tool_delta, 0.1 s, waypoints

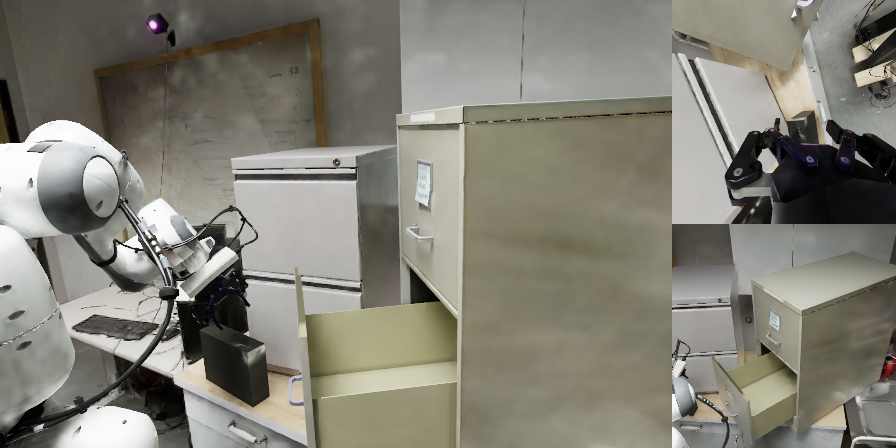R -280 451 971, 43 88 19, -71 46 -53, 81. Camera 750, -1 23 97, 100 6 0

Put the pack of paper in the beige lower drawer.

R457495507484492489499
